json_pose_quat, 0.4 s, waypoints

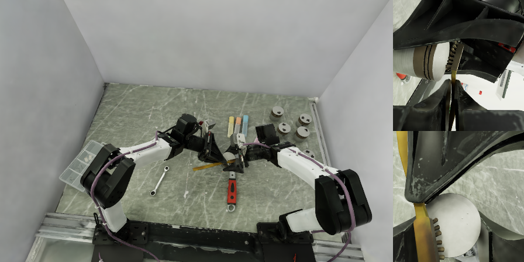R 245 -90 110, -2 94 -35, 100 2 2, 56. L 230 -75 159, -14 -94 -32, -4 -32 95, 6. Camera -109 26 901, 53 0 -85, -1 -100 0
{"right": {"position": [0.245, -0.090, 0.110], "rotation": [0.402, -0.570, -0.592, -0.403], "gripper": 0.056}, "left": {"position": [0.230, -0.075, 0.159], "rotation": [0.581, 0.810, -0.055, -0.044], "gripper": 0.006}}

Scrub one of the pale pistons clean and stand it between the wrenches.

{"right": {"position": [0.243, -0.091, 0.109], "rotation": [0.404, -0.572, -0.591, -0.400], "gripper": 0.014}, "left": {"position": [0.232, -0.075, 0.149], "rotation": [0.562, 0.826, -0.039, -0.025], "gripper": 0.000}}
